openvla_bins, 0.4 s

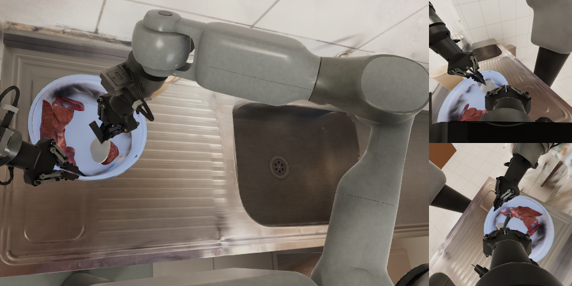R -243 -7 809, -51 52 68, -65 -76 9, 6. L -279 70 782, 46 34 82, -26 93 -25, 5. Camera 1020, 46 -25 -85

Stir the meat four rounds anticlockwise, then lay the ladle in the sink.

140 119 136 140 125 136 0 128 128 128 128 128 128 0
